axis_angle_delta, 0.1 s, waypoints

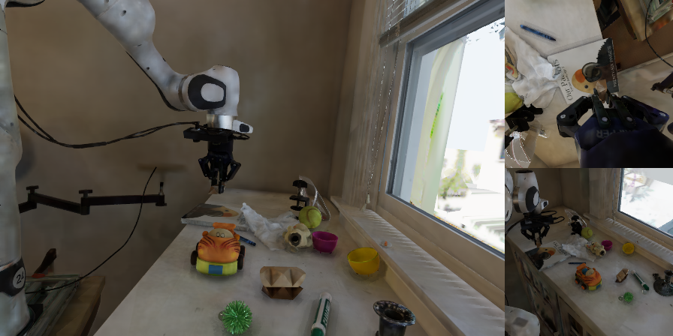R 438 271 79, 0 1 -100, -80 60 0, 21. Camera 329 -562 266, 24 96 -14, 97 -23 8

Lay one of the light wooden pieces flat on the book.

position: 0.2 0.8 -2.0; rotation: -0.31 -0.01 -0.95 2.0; gripper: 0.1
